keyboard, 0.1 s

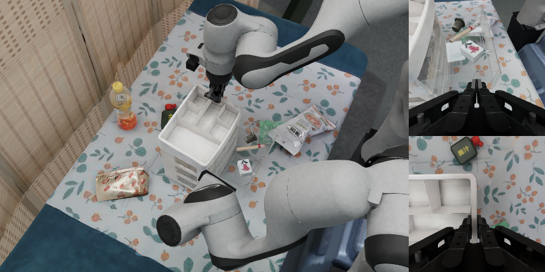R 38 1091 763, 0 100 1, 50 0 87, 8. L 62 1154 489, 43 70 57, 81 -1 -59, 1. Camera 1327, 0 87 50, 100 0 0

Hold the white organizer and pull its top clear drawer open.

R> x8 L> d3 s2 x1
